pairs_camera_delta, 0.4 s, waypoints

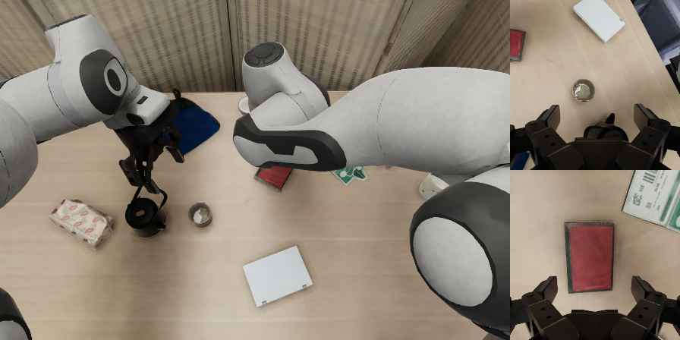R 54 -43 887, 12 47 87, 87 38 -32, 85. L -183 10 745, 30 71 64, -41 70 -58, 85. Camera 880, -2 -42 -91

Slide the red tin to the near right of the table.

R: position x=+6 y=+27 z=+73 rotation rx=+0.0 ry=+0.0 rz=-0.1 grip=-1 | L: position x=+0 y=+0 z=+0 rotation rx=+0.0 ry=-0.1 rz=+0.0 grip=+1
